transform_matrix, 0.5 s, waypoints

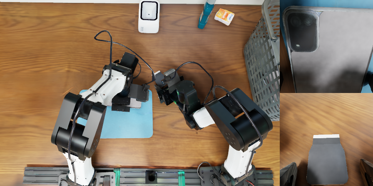R 372 -53 13, 74 42 -53, 49 -87 0, 73. L 317 113 18, 0 0 -100, -99 13 0, 98. Camera 41 60 919, 31 -1 -95, -5 -100 0
right matrix: 0.463 0.491 0.738 0.372 0.260 -0.871 0.416 -0.053 0.847 -0.001 -0.531 0.013; gripper: 0.073
left matrix: -0.132 -0.991 0.001 0.317 -0.991 0.132 -0.003 0.113 0.003 -0.001 -1.000 0.018; gripper: 0.098

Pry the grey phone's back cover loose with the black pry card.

right matrix: 0.462 0.494 0.736 0.372 0.262 -0.869 0.419 -0.053 0.848 -0.001 -0.531 0.013; gripper: 0.068
left matrix: -0.133 -0.991 -0.019 0.311 -0.991 0.133 0.005 0.119 -0.002 0.019 -1.000 0.012; gripper: 0.094
